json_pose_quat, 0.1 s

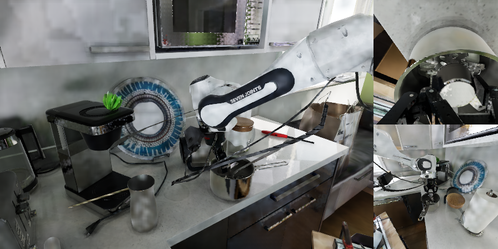R 506 -170 107, -24 -13 -96, 53 -85 -2, 49. Camera 321 526 559, 40 -84 -37, -90 -43 -1
{"arm": {"position": [0.506, -0.170, 0.107], "rotation": [0.030, 0.951, 0.276, -0.134], "gripper": 0.049}}

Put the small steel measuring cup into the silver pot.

{"arm": {"position": [0.509, -0.172, 0.092], "rotation": [0.034, 0.952, 0.278, -0.127], "gripper": 0.009}}
